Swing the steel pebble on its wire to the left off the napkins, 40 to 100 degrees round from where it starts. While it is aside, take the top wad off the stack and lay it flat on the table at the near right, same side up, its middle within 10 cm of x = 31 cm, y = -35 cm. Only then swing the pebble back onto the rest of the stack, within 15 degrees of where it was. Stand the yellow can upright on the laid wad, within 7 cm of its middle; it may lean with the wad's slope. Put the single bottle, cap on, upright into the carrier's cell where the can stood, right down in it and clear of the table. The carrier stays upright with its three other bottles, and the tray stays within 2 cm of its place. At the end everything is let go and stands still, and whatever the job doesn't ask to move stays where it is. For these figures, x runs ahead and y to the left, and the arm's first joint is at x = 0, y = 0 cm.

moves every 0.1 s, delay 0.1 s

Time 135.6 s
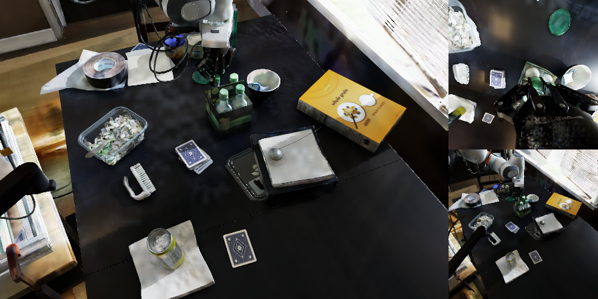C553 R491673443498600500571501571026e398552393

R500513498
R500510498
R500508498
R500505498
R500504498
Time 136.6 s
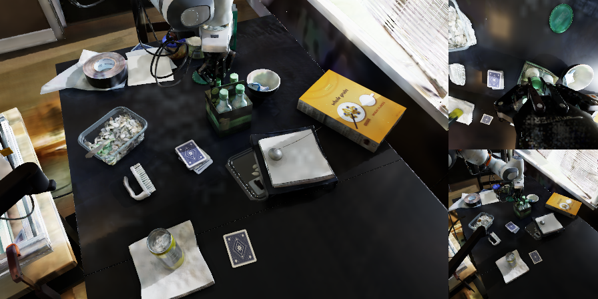C553 R492676443500600500571500571026e398553395

R497501498
R497501498
R497501499
R498501499
R498501500
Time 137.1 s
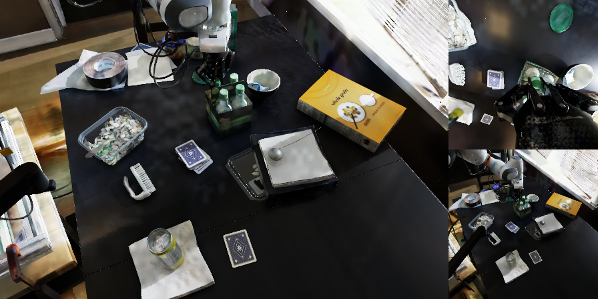C553 R491676443501600500571499570026e397553395

R498501500
R498501500
R498501500
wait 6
R499501500500500501514
R499501500500500501514
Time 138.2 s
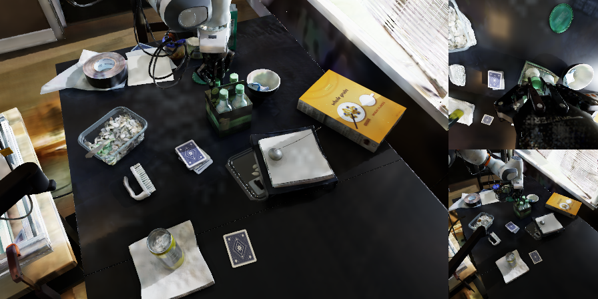C553 R491676443501600500572499570026e397553395

R499501500500500501514
R501499501500500500507
R504497502
R505496502
R505496502
R505496502
R504497502
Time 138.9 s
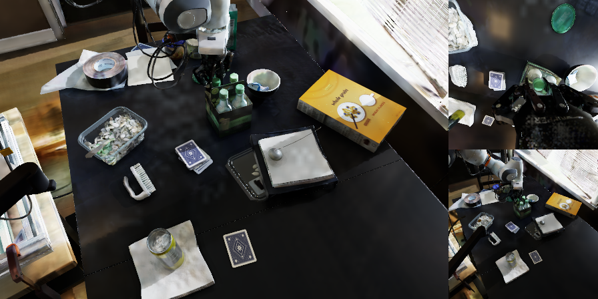C553 R490676443500600500572500570040e397553395

R503498501
hold
R500486500
R500472500
R500452500500499500540
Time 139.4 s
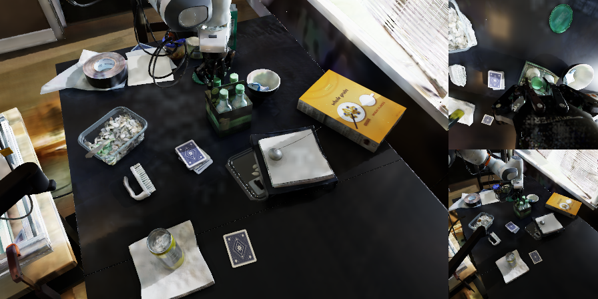C553 R491674443500600500572500570040e396551394

R499436499500499500540
R497431499500499500540
R496433498500499500536
R495456498500499500528
R496478498500499501519
